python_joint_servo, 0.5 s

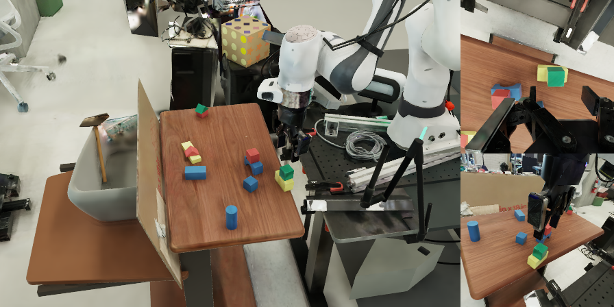R joints 4 1 14 -148 -3 151 0, 423 139 117, 1 0 -100, -35 94 -1, 65. Camera 679 1067 913, -8 -76 -64, -99 11 0
arm.servo_j([0.067, 0.017, 0.246, -2.591, -0.050, 2.628, -0.003])
arm.gripper.move(0.065)

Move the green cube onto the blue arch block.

arm.servo_j([0.081, 0.228, 0.215, -2.562, -0.197, 2.793, 0.117])
arm.gripper.move(0.066)
